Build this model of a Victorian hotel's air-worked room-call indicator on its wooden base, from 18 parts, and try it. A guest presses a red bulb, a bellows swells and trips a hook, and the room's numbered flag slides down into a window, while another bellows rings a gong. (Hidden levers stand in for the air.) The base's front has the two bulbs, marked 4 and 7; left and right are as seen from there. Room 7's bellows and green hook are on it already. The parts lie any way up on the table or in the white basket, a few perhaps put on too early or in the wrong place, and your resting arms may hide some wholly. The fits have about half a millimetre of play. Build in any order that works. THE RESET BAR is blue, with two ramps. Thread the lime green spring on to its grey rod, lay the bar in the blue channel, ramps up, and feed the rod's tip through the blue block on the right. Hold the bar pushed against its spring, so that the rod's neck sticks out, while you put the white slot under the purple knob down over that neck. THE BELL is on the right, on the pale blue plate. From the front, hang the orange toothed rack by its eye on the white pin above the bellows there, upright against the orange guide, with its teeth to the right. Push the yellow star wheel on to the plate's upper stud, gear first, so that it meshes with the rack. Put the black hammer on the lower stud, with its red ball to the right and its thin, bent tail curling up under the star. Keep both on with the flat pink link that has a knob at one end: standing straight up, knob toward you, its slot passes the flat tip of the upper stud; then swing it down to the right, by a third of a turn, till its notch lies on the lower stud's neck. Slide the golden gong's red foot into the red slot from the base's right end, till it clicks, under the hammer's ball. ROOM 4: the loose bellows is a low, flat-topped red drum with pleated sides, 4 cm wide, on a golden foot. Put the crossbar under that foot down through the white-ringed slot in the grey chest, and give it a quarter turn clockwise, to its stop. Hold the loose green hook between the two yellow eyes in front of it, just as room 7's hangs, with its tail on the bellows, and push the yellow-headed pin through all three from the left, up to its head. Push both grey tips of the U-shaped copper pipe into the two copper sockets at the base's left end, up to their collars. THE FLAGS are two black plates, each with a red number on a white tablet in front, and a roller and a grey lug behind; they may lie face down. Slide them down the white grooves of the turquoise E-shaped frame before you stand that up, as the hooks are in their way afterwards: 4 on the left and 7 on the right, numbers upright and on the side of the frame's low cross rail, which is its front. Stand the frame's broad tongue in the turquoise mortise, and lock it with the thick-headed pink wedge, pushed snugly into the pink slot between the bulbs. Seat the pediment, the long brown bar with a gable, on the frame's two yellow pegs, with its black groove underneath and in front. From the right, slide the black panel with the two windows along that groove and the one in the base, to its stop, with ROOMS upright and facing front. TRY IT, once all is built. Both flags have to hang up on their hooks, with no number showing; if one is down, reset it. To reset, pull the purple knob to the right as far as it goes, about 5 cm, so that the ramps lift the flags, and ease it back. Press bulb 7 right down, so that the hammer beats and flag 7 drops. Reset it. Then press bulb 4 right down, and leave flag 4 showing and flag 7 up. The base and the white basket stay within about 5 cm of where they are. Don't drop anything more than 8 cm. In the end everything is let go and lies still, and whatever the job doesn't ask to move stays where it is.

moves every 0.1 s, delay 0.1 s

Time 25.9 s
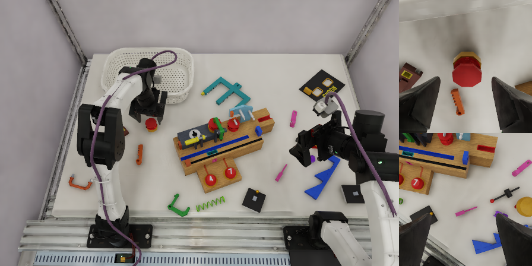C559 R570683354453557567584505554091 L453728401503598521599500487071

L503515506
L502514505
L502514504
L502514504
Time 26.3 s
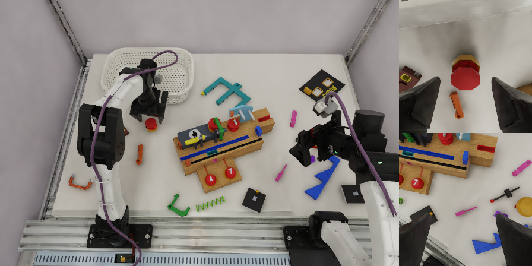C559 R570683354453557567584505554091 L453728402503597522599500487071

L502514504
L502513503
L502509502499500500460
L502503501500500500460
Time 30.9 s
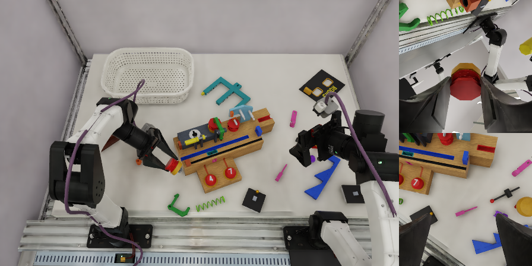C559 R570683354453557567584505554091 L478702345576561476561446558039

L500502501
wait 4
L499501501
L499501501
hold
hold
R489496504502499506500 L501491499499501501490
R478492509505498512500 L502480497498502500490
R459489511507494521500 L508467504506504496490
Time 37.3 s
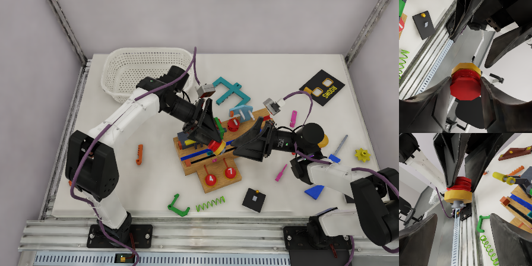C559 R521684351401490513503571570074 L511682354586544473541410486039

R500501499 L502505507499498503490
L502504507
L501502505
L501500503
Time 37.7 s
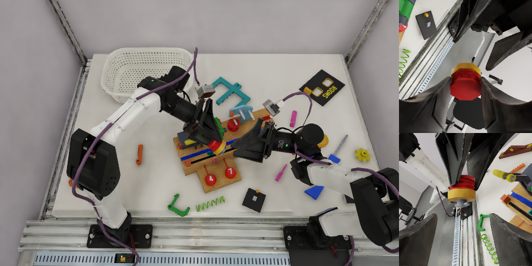C559 R521684351401491513503571570074 L511684355585546474544411488039

hold
hold
hold
R492500503500501500500
R484500506499502500500
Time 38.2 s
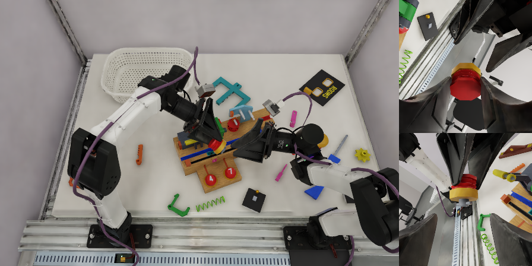C559 R521684350401491513502571570074 L511684355585546474544411488039

R479499506
R478496510500504501500
R480491513502504501500
R481488515504504502500
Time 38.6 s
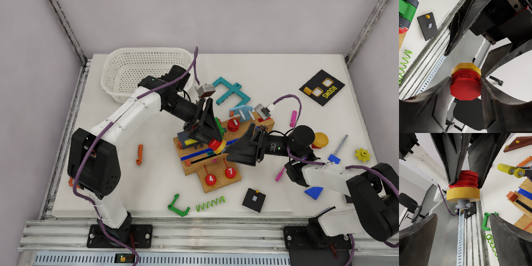C559 R515687348401492510501575566074 L511684355585546474544411488039

R486487515505504502500
R491488514505504501500
R495488513505504501500
R496487513505504502500
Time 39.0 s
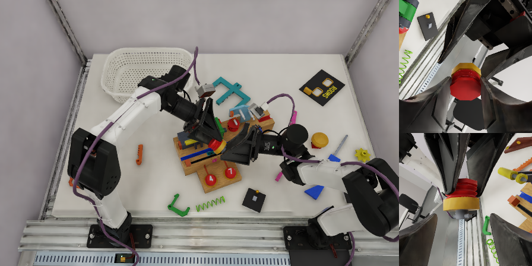C559 R512687349401493511501575566074 L511684355585546474544411488039

R497487511505504502500
R497488511505503502500
R497489509505503501500
R498493506504502501500
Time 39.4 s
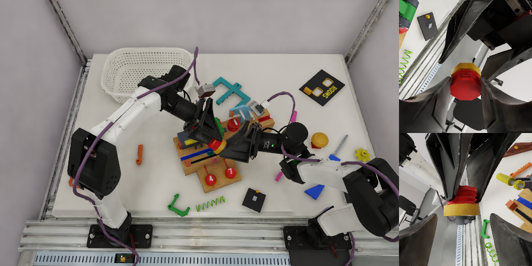C559 R511684351401491513502573568074 L511684355585546474544411488039

R499498503502501500494
R500500500500500500494
R500500499500500500495
hold
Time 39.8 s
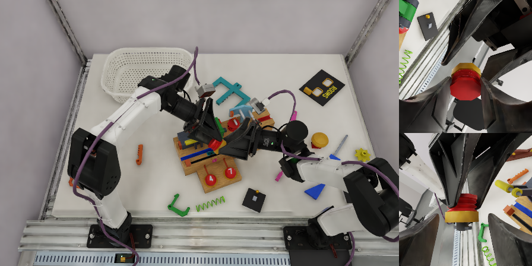C559 R511684352401490514503572570069 L511684355585546474544411488039

hold
hold
R501500499500499500460
R501500499500499500460
R501500499500499500472
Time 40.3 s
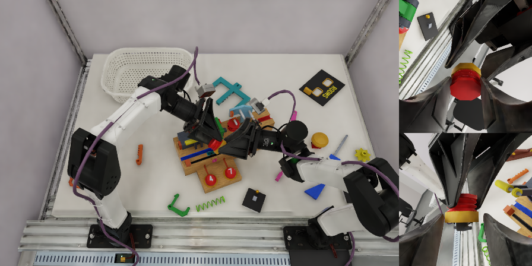C559 R511684352401490514503572570042 L511684356585546474545411488039

R501500500500500500487
R501500500500500500487
R501500499500500500487
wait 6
L500499500499500499525
L500499500499500499525
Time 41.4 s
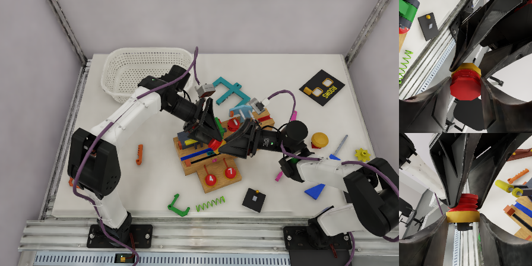C559 R511684352401490514503572570042 L511684356585546474545411488042

L500499500499500500522
hold
hold
hold
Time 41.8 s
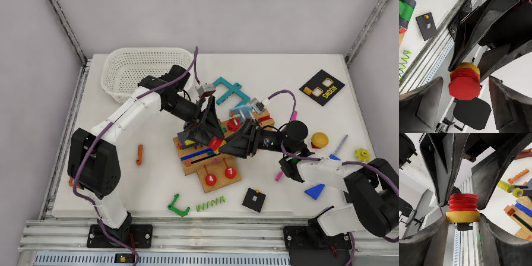C559 R511683352401490514503572570042 L512683355585545474544411488063

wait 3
L496501500
L492500500
L488497501
L486495502
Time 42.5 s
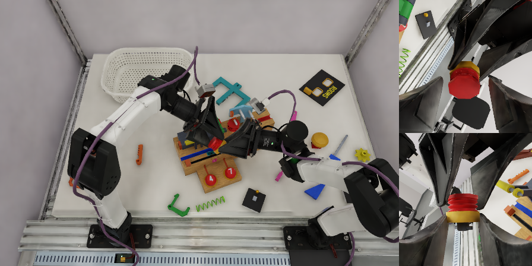C559 R511683352401490514503572570042 L511683355585546473545411489063

L481491504
L477489503500501501500
R500503500500500499490 L475486504498500501500
R499505501500500498490 L474486505496500501500
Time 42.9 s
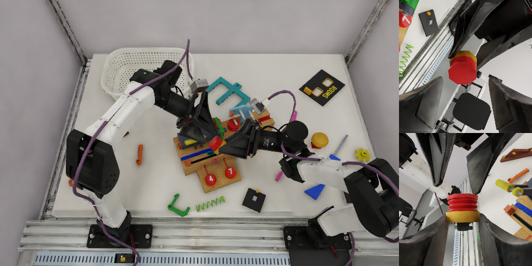C559 R511684352401491514503572569042 L505678358585547476545412488063

R499508506505500494490 L478490512489494501505
R499510511510501490490 L483493519484489500505
R499507517519501486490 L489498520480485500507
R498498523527500484490 L495500520478484500500
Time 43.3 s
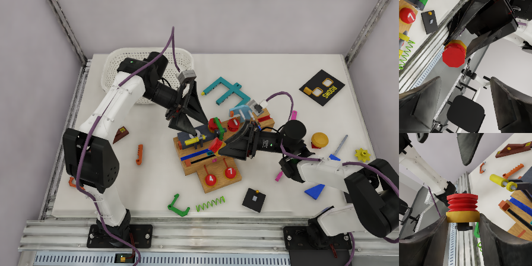C559 R511688353401498514509569572042 L499674363587546480546411499069

R497485526531498485490 L503503515481487499500
R499481525532498486490 L510508512484489499500
R500482521526498489490 L511512505488493499500
R500484516520498491490 L510511500491496499500
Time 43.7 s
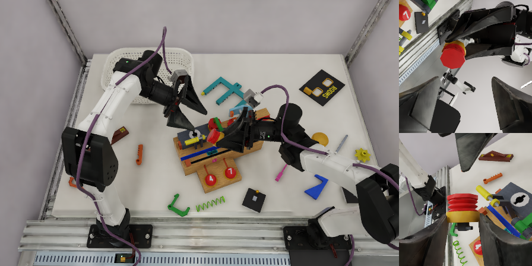C559 R510683359401506513515543589042 L499675367589543484546413519071

R500489511513498494490 L507506498496499499500
R501491508508499497490 L505502496
R501492505505499499490 L503501496
R500491505503499500490 L502501497
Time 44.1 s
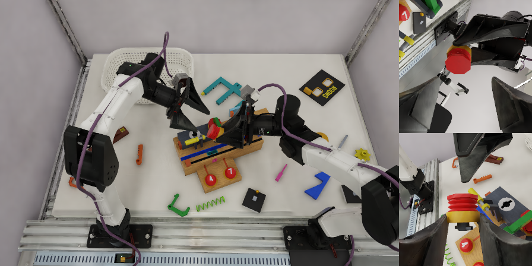C559 R510683361401511513516535592042 L501676367589543484546414522071

R500489505503499501490 L502502496
R500488505503499501490 L502502496
R499489505503500501490 L501502496
R499492503 L501500497
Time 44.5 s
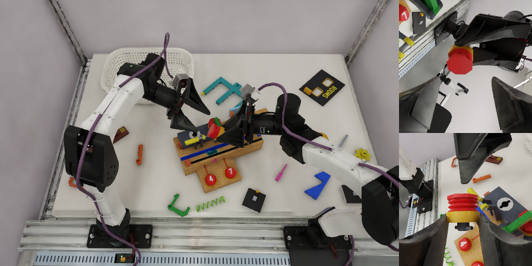C559 R510681362401510513516533593042 L501677367589543483546414523071

R499498501 L500498498
L500497498
L500498499
L500500499
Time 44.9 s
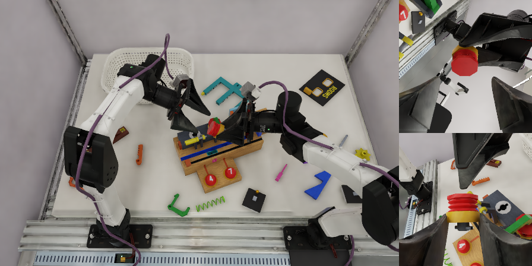C559 R510680362401510513515532593042 L501676366589542484545413522071

hold
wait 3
L508503502500499500500
L516506504501497500500
L521508502
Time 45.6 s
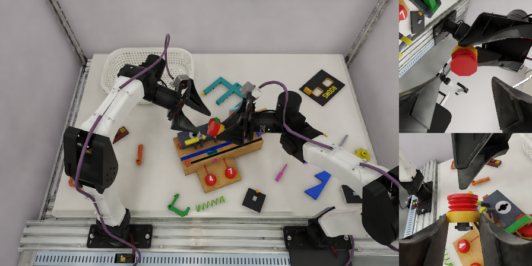C559 R510680362401510513515532593042 L503677366589542483545414523071

L521507501
L517506502503498501500
L514507503503498502500
L509506505503498502500
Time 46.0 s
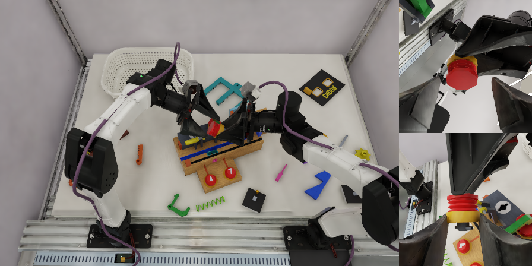C559 R510680362401510513515532593042 L509679364590540482543413524071

L504506505502497503500
L501505507502497503500
L499505506503497503500
L499505506503497503500
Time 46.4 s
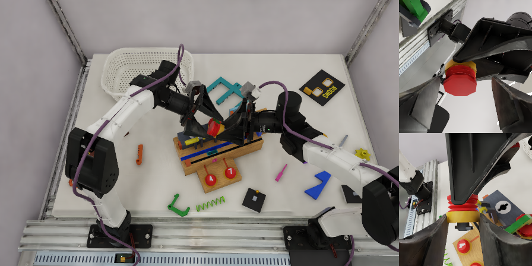C559 R510680362401510513515532593042 L510679363590540482543413524071

L499505506503497503500
L499504505502498503500
L499502503
L499501502501499501495
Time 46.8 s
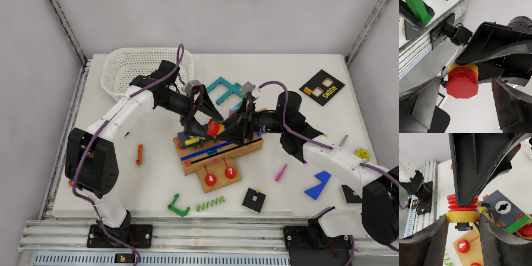C559 R510680362401510513515532593042 L510680364589542484545414523071

L500500501501500500495
L500499501501500500495
hold
hold
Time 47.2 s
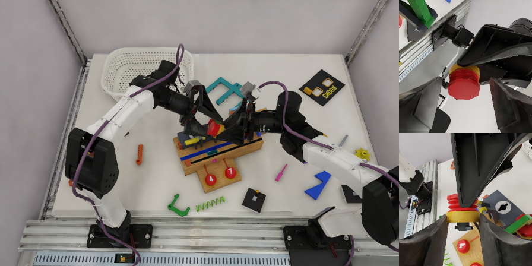C559 R510680362401510513515532593042 L510681365589543485545414523066

hold
L500498500500500499460
L500498500500500499460
L500498500500500499471
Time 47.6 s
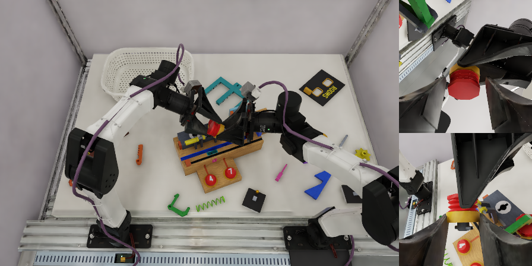C559 R510680362401510513516532593042 L510681365589543485546414523039

L500497500500500499487
L500497500500500499487
L500497500500500499487
L500497500
L500497500
L501497500
L501497500
L501497499
L500497500
L500498500
L500498500
L501498499
L501498499
L500498500
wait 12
R500501500499500500520
R500501500499500500520
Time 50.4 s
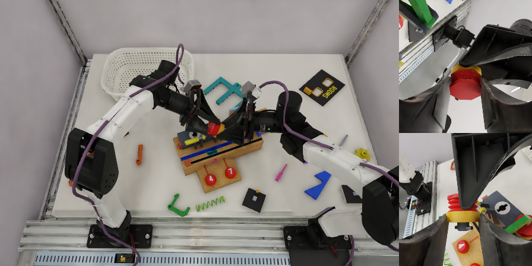C559 R510680362401509513516532594043 L510681365589543485545414523039

R500501500500500500517
R500498499 L500505500
R501496499 L499509502499500503490
R501496499 L499509502499500503490
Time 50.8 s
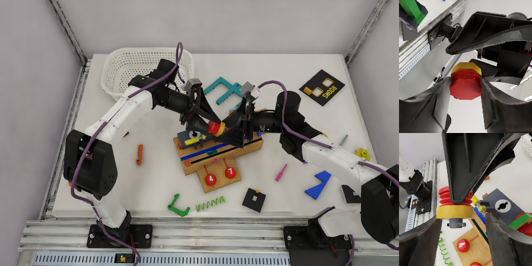C559 R510681362401511513516533593061 L510678364590540485543412522039

R501496499 L499509502499499503490
R500496499 L500509501499500503490
R500496499 L500509501499500503490
R504496498501499501500 L499508502499499503490
R507497497 L500508503499499503490
R511497495 L500506503
R516498493500498500500 L500504502
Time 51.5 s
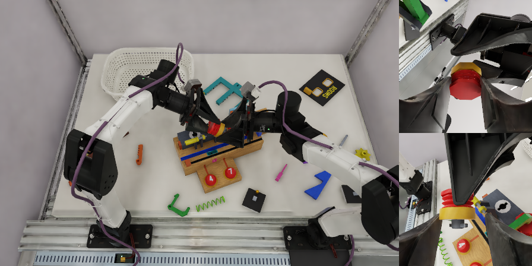C559 R511680362401510513516532593061 L510680365590542485544413523039

R523500492
R527502490498496499500
R533508488497496497500 L500501500499499503490
R536512487496496496500 L499504501498497506490
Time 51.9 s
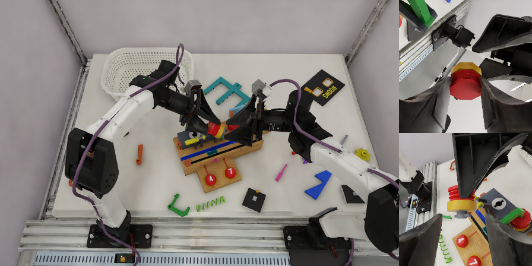C559 R518677362401509515517531594061 L510681365589543485546414523039

R541512495496505492500 L498507503497493514490
R545511503495515489500 L498509505496489521490
R540505506496522485500 L494511510495484529490
R534498508499526482500 L489513513494480535490
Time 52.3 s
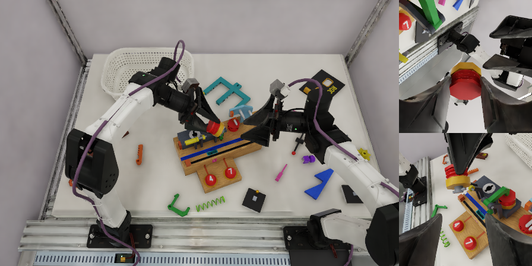C559 R531678363405516527530531590061 L509681367583556492556421526039

R534491509501526479500 L479519519492474540490
R540487511502527477500 L470523522491470542490
R543489509501525478500 L462527525491467542490
R544492506499523478500 L456527526491465542490
